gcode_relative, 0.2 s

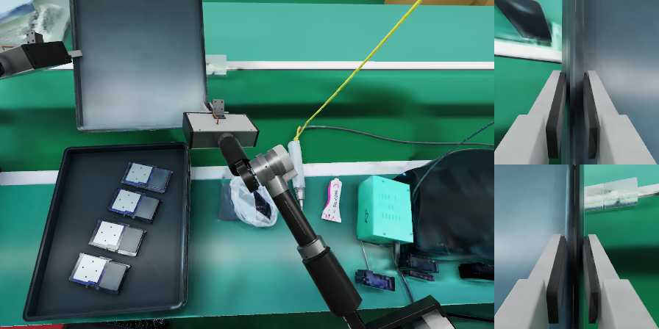R 816 0 200, 86 31 -41, 19 -93 -31, 9. L 934 328 261, 77 -34 -54, -14 -92 37, 9. Camera 403 -68 741, 41 -5 -91, -4 -100 4

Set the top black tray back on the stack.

T1 G91 G1 X-12.0 Y1.1 Z-1.8 A-0.3 B0.6 C0.0 S0.0
T2 G91 G1 X-11.6 Y0.3 Z-2.5 A-0.4 B0.7 C-0.1 S0.0
